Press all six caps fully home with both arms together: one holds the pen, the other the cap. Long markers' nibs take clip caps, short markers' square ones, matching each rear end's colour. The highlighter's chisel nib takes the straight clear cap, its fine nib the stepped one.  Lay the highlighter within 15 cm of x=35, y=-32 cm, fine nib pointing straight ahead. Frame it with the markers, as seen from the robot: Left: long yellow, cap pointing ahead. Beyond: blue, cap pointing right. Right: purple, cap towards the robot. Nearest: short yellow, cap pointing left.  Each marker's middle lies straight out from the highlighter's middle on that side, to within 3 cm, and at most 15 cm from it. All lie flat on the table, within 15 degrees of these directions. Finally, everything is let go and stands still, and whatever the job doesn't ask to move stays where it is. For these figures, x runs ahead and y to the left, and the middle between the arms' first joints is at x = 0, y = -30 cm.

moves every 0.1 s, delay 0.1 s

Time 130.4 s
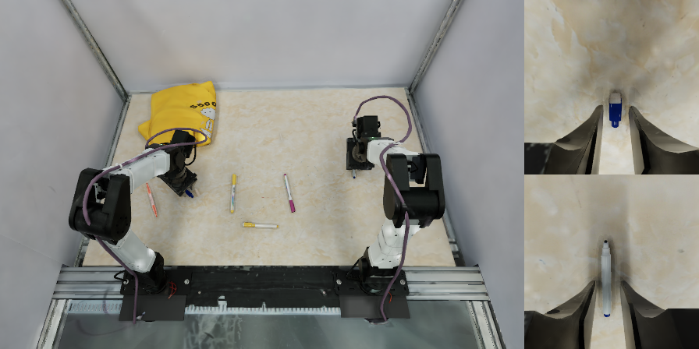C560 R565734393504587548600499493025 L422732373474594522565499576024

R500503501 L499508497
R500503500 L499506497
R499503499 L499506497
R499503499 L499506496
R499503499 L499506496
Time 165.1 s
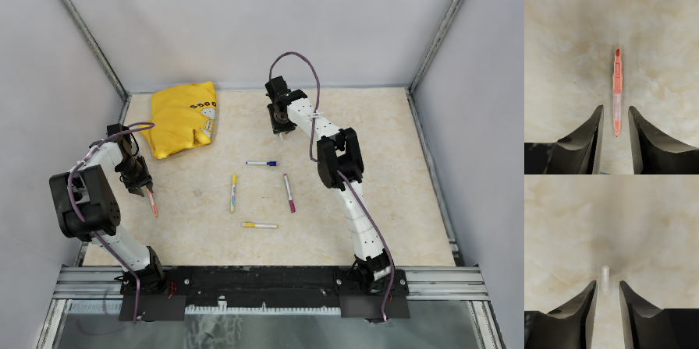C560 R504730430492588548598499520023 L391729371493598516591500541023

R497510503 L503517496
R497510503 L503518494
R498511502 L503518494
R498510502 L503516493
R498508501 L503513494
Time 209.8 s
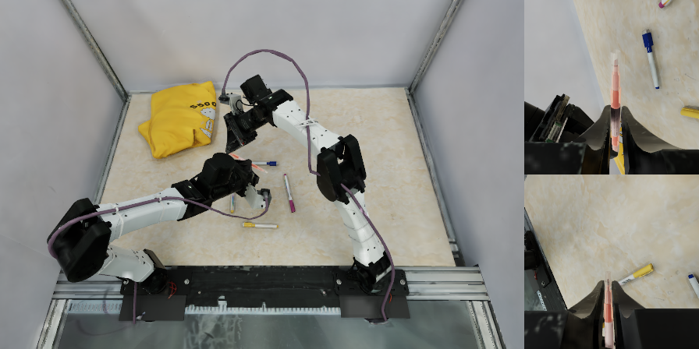C560 R461699390422563497545558567007 L480701377562551560473585456008

R505505494496500497493 L491504503500495502492
R505505494496500497493 L491504503500495502492
R505505494496500497493 L491504503500495502492
R505504494496500497493 L491504503500495502492
R505505494496500497493 L491504503500495502492
R504504495496500498493 L494503502500497502492
R502502496497500499493 L496503501500498501492
R501502498498500499493 L498502499500499500492
R500501499499500500493 L501502498499500500492
R499500500500500500493 L503501497499501499492
L503501497
L503501497
L503501497
L503501497
L503501497
L502501497
L502501497
L502501498
L502501498
L502501498
L502501498
hold
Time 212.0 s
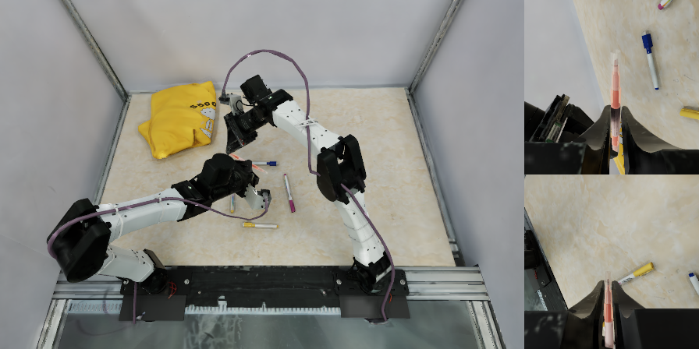C560 R461700390423563497546559567007 L480701377563551559473586456008

hold
hold
L500501500500500500520
L500501500500500500520
L501501500500500501518
R496498505503500502493 L506496499501503499500
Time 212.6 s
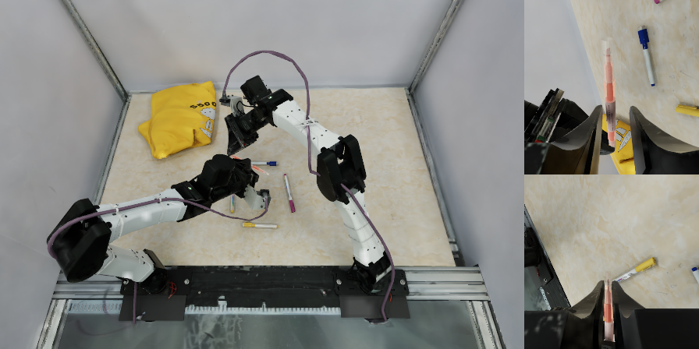C560 R462700388424565495547560565007 L478702377560552561473585454026

R495497507504500503493 L510493499501504498500
R495497507504500503493 L510493499501504498500
R496497507504500503493 L510492499502504498500
R496498505503499503493 L508490495502504498500
R497499503 L506487492502503498500
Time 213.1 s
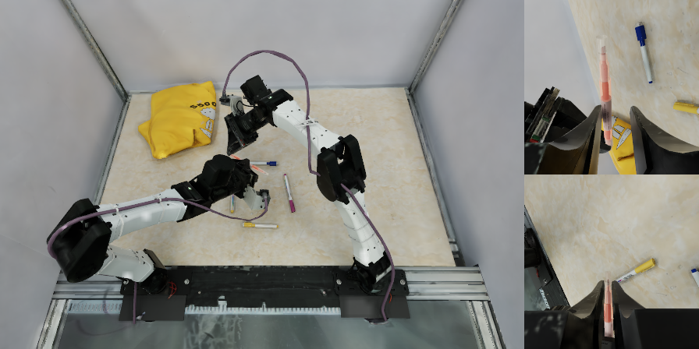C560 R461700389423564496546559566007 L478703377559553561473584454027

R498499502 L502484486501503498500
L498481481501502498500
R502503499500502498493 L490484480
R504506499501505497493 L484491481500498500500
R510511499503511493493 L474503483498496502500
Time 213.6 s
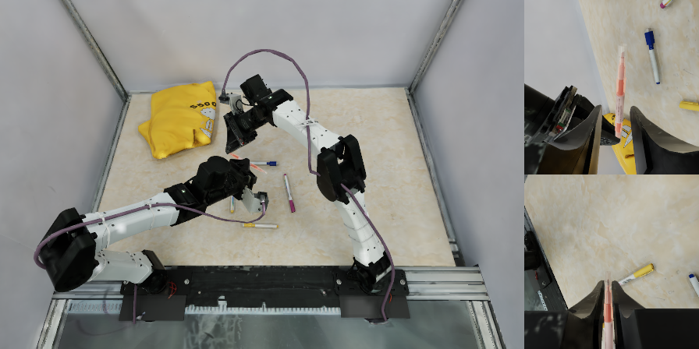C560 R460699390422563498545559567007 L478695373563548561475587457027

R516515499504517489493 L468513484497494503500
R519513501507522487493 L463516486497493503500
R517510503509523487493 L461515488497492503500
R516511503510524487493 L459513490497491503500
R516513504510524487493 L458513491498490503500
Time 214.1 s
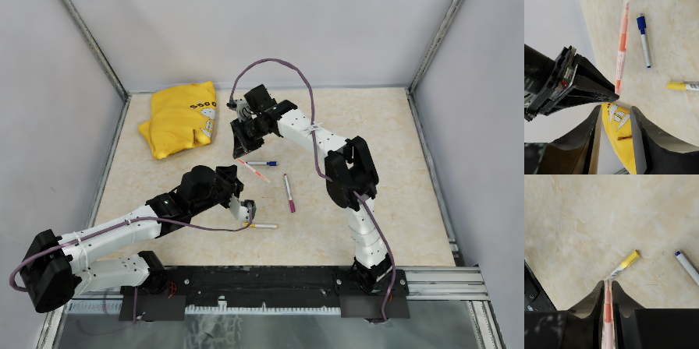C560 R466705389431571513563550560007 L469695367561548563477587456027

R518517505509525486493 L460515490497491503500
R520518506509526485493 L462516490497492503500
R521518506509526485493 L465516492497492503500
R523517505509527485493 L467516492496493503500
R524517504510527485493 L474516493496494503500
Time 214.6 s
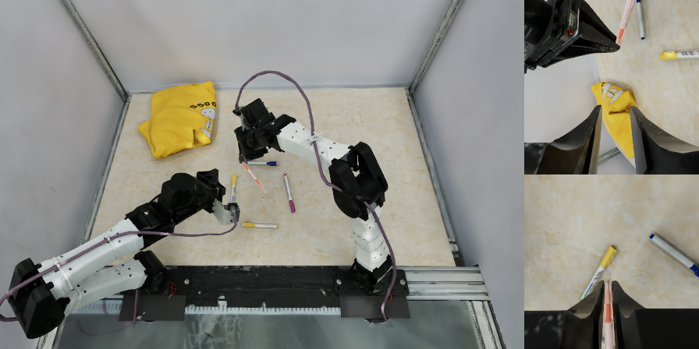C560 R471710388448578534582534546007 L456695364556547568481587455027

R526516504510528484493 L479516494496495503500
R527516504510528484493 L487515495496497503500
R528516504510528484493 L490516496496498503500
R529516503510527484493 L493514498497498503500
R531516502510527484493 L494513498497498503500
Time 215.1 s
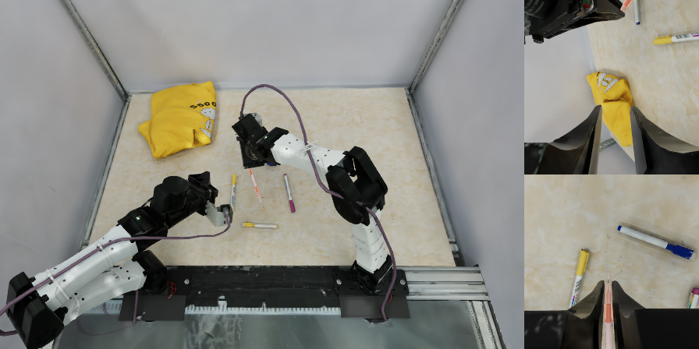C560 R476716388472581552595517524007 L451696363553548570482587454027

R530521501509524485493 L495512498497499502500
R530528499507522485493 L495511498497499502500
R526534499505517486493 L496510499498499502500
R521535499503512488493 L498506499
R517537499502508490493 L499502500
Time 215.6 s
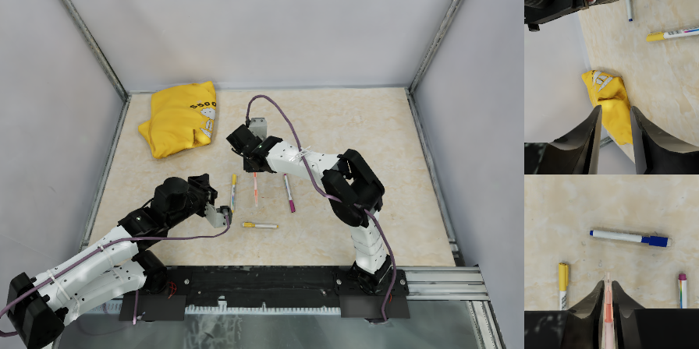C560 R481718388491578562600508505007 L450699362551550569481586452027

R516536498501506491493
R514532498501505491493
R513526499501504492493
R512526499501504492493
R514527497500504491493
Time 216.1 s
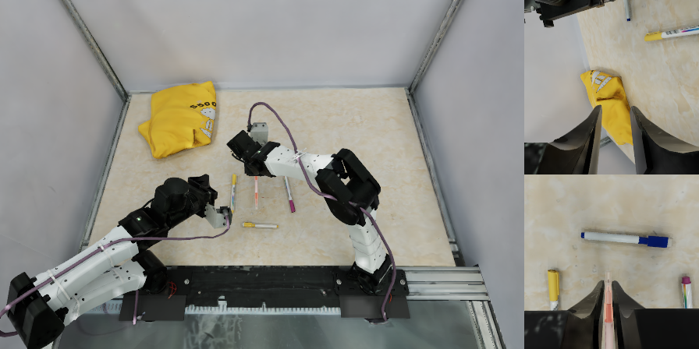C560 R482724388493577563600507502007 L449699362551551569481585452027

R514529497500504491493
R515530496500504490493
R515527496500504491493
R515524496500504491493
R515521496500503491493
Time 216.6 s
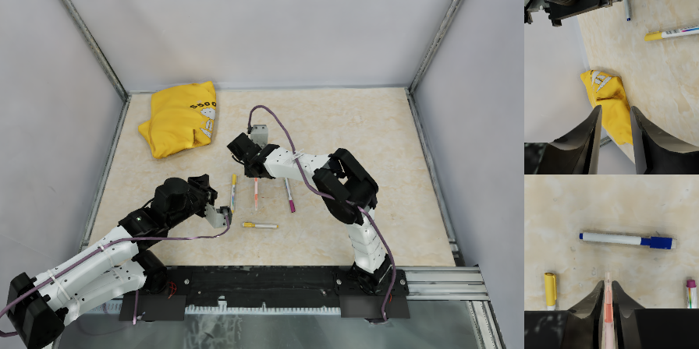C560 R481726389494577564600507502007 L449699362551551569481585452027

R515521496500503491493
R515521496500503491493
R515521495500503490493
R514518496500503491493
R510512497500502494493
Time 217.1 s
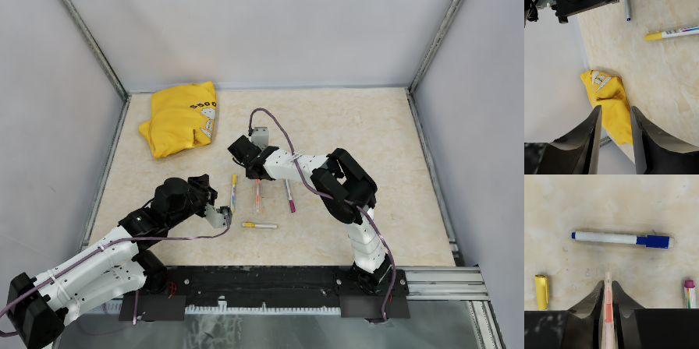C560 R483729388497577564600504500007 L449699362551551569481585452027

R506504498500502496493
R503499500
R501498500
hold
R499498500
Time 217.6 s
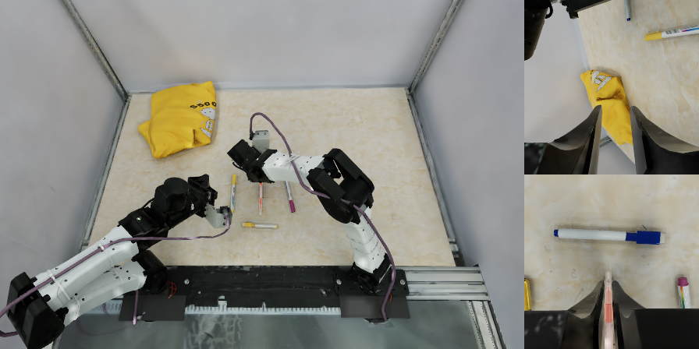C560 R486732387502577564600499498007 L449699362551551569481585452027

R498498501
R497497501
R497497502
R497497502
R497498501
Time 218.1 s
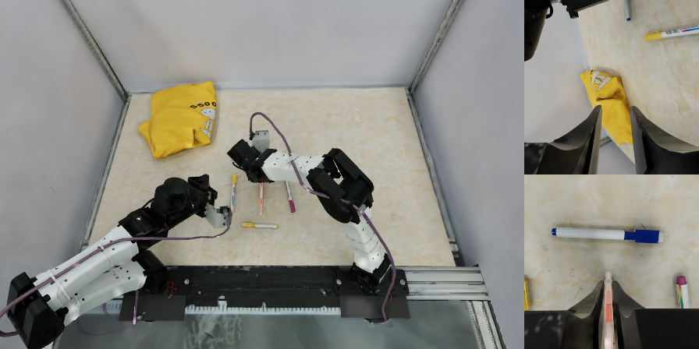C560 R486732387503577563600498498007 L449699362551551569481585452027

R498499500
hold
hold
hold
R499500500500499501525 L499500497
R499500500500499501525 L497500495
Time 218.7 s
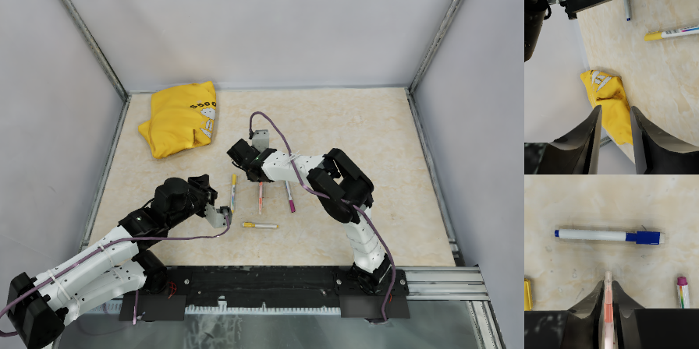C560 R485731388502577564600498498008 L449699362551551569481585452027

R499500500500499501522 L493500488
L489501481
L484504472
L480511466497500502500
R500496500 L482516468495499503500
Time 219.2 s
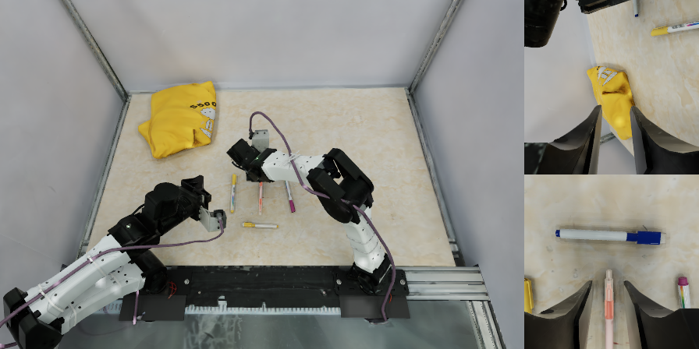C560 R485731388502577564600499498031 L446695358553546571484588456027

R501491500 L483519473494499504500
R502479499 L487521483493498505500
R502468500 L489520489494498505500
R507458503 L493516494495498504500
R511451506 L496513495496499503500
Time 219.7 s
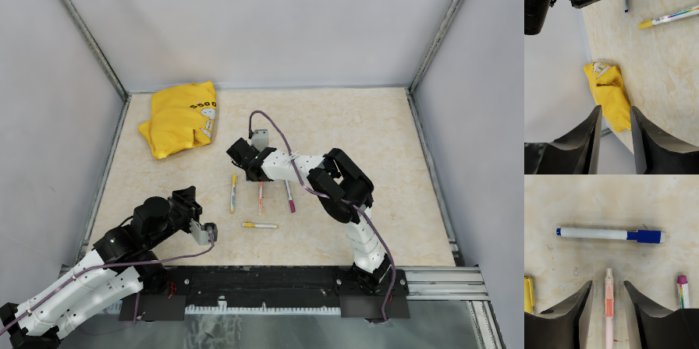C560 R485730387502578563600498499031 L442696351553547571483587455027

R524452512 L498511496497499502500
R535457516500500500500 L499510497
R539465519 L499508498
R542469520 L499505499
R540470518499499498500
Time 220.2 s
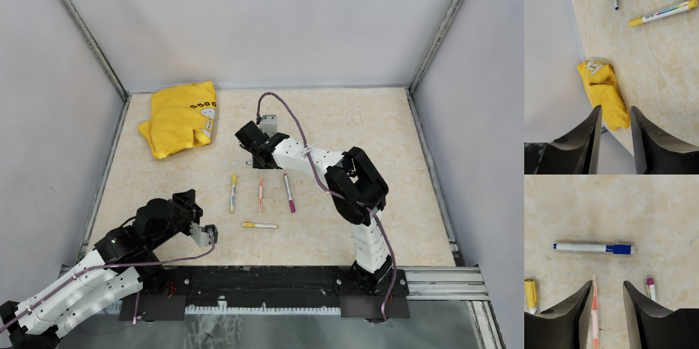C560 R492719392502578563600500497031 L441699350551550570481586452027

R534472515
R536470516
R537468518500498500500
R537467518
R539465520500498500500
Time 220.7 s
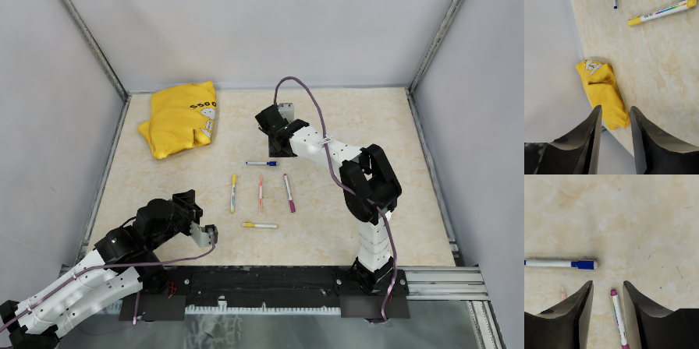C560 R505714399504580561600498496031 L441699350550550570482586452027

R540465520
R537466517500497500500
R535469514500497500500
R530471511500496500500
R525473508501496500500
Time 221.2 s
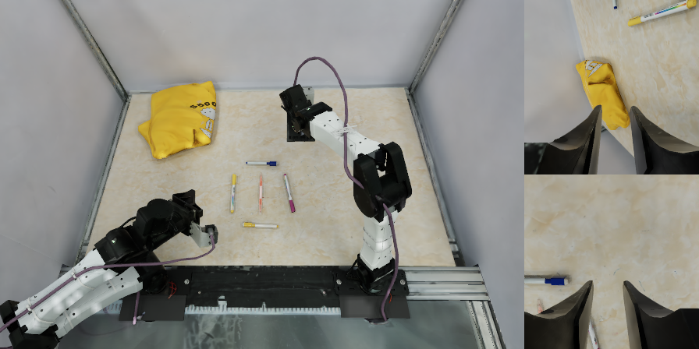C560 R519707407504581559600498496031 L441699350551550570482586452027

R521474506501497500500
R517476505
R513478503
R512479503
R512482502
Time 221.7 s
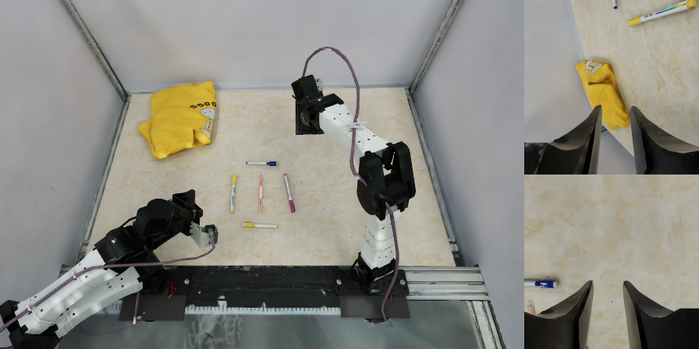C560 R525704410503581559600498497031 L441699350551550570482586452027

R513481503
R514480505
R514480505
R512482504
R509484502
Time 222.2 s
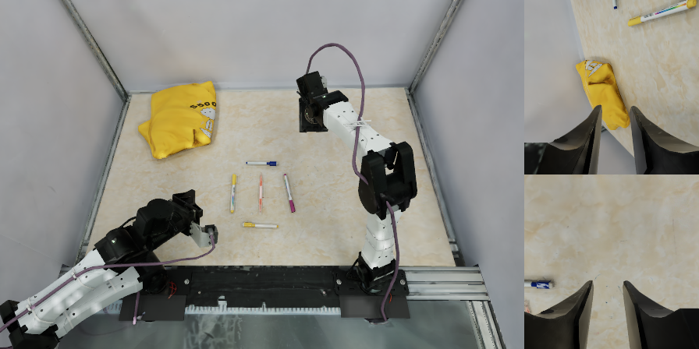C560 R527702411503581558600499498031 L441699350551550570482586452027

R507486500
R506487500
R506487500
R505486500
R504488500
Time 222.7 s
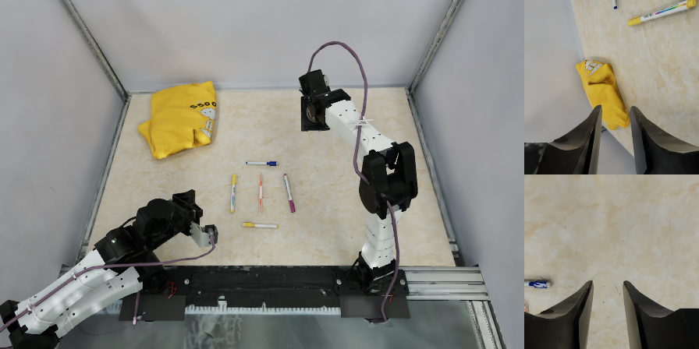C560 R529701411502581558600498498031 L441699350551550570482586452027

R501490500
R500494500
hold
R500503500
R500503500
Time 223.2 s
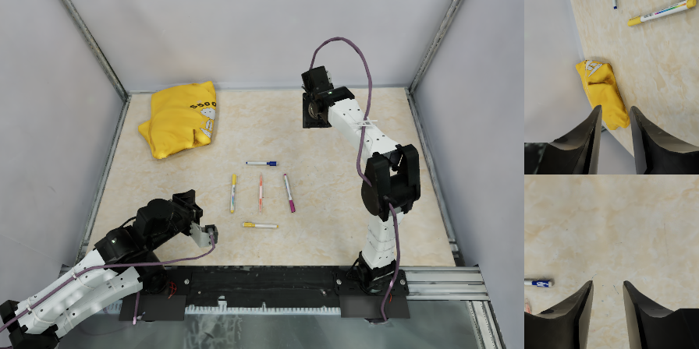C560 R529698412502580560600499498031 L441699350551550570482586452027

R500503500
R500503500
R500503500
R500503500
R500503500
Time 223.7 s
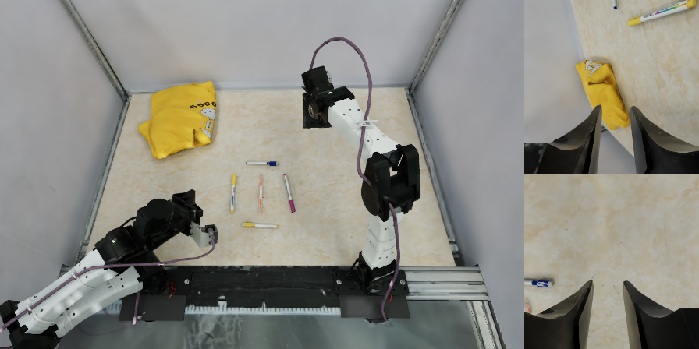C560 R529698411502580560600499498031 L441699350551550570482586452027

R500503500
R500503500
R500503500
R500503500
R500503500
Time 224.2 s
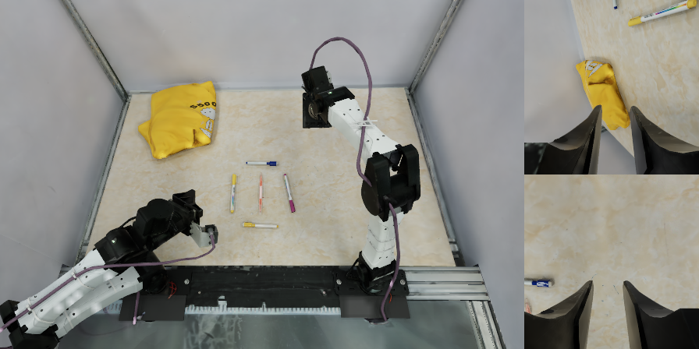C560 R529698411502580560600499498031 L441699350551550570482586452027

R500503500
R500502500
R500502500
R500502500
R500502500
R500502500
R500502500
done
